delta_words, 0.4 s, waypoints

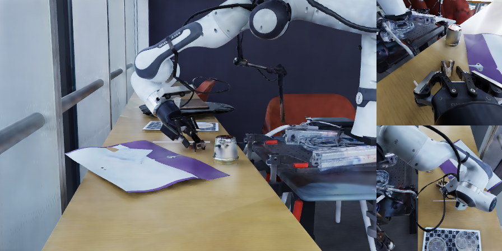R 13 298 1266, 57 58 -59, -73 2 -68, 45. Camera 323, 0 19 98, 100 0 0

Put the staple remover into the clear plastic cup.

R down 5 away 8 tipaway 1 ccw 1 tipleft 2 close 43
